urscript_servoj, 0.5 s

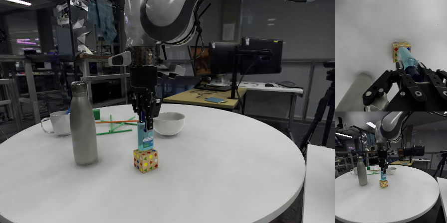R joints 19 19 3 -117 0 136 -53, 548 222 130, -1 0 -100, -96 27 1, 31. Camera 186 601 306, 58 -78 -25, -80 -60 1
servoj([0.3299, 0.3401, 0.0528, -2.0457, 0.0027, 2.3758, -0.9188])
rq_move(166)

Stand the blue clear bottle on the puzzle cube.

servoj([0.3292, 0.3530, 0.0532, -2.0451, 0.0017, 2.3909, -0.9178])
rq_move(236)
